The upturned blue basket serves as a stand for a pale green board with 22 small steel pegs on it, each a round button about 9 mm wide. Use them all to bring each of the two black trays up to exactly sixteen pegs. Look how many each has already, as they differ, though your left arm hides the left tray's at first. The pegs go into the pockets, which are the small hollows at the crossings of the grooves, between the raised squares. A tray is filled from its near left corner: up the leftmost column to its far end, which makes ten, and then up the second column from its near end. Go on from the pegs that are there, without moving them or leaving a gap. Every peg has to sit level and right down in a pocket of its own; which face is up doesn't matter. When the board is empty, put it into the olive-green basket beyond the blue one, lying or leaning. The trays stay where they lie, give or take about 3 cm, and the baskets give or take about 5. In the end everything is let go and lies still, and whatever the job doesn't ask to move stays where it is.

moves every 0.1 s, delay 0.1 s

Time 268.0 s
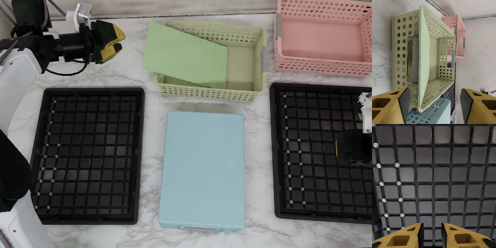C571 R589644283501599516600500496018 L461636351586535537539408496046

done
